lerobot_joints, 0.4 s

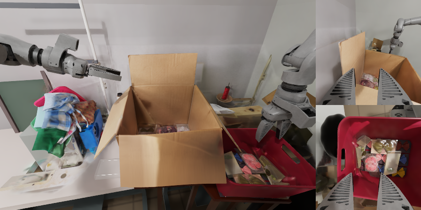R joints 94 -63 -154 -92 -30 72 46, 437 -449 234, 3 -16 -99, -4 99 -16, 74. L joints -55 82 98 -89 -74 18 -70, 564 198 470, 26 -90 -35, -95 -30 7, 68. Base. Camera 49 27 653, 84 0 -54, 0 -100 -1
{"right_j1.pos": 94.1, "right_j2.pos": -62.9, "right_j3.pos": -153.9, "right_j4.pos": -92.1, "right_j5.pos": -30.0, "right_j6.pos": 71.6, "right_j7.pos": 46.1, "right_grip.pos": 62, "left_j1.pos": -54.5, "left_j2.pos": 81.5, "left_j3.pos": 98.1, "left_j4.pos": -88.7, "left_j5.pos": -73.9, "left_j6.pos": 17.6, "left_j7.pos": -69.9, "left_grip.pos": 57, "forward.pos": 0.0, "left.pos": 0.0, "turn_left.pos": 0.0}

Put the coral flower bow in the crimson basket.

{"done": true}
